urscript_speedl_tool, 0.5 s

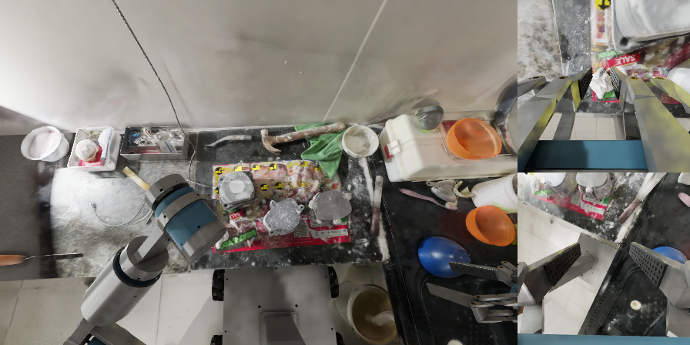R 393 503 -58, -36 92 15, 85 26 45, 80. L -125 640 72, 0 100 0, 99 0 10, 31. Camera 683, 0 94 34, 100 0 0

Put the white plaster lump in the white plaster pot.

speedl(in_tool([0.062, -0.270, 0.151, 0.82, 0.27, 0.60]), a=5) # right
rq_move(90) # right
speedl(in_tool([-0.032, -0.002, 0.040, -0.01, 0.01, -0.08]), a=5) # left
rq_move(184) # left
